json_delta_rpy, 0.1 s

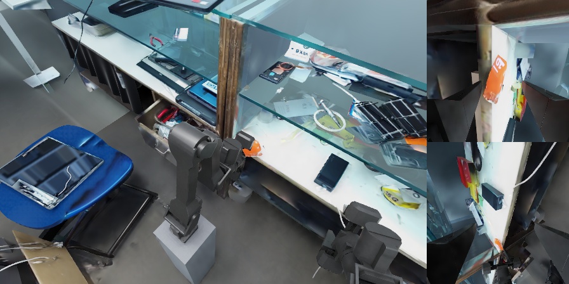R 256 -114 521, 77 32 -55, -56 -9 -83, 84. L 356 235 425, 92 6 -40, 40 2 92, 59. Camera -118 4 1126, 47 39 -79, 64 -77 0

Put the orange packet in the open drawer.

{"right": {"grip": 1.00}, "left": {"position": {"x": -0.7, "y": -0.1, "z": -1.2}, "rotation": {"roll": -0.2, "pitch": 0.3, "yaw": -0.1}, "grip": 0.15}}
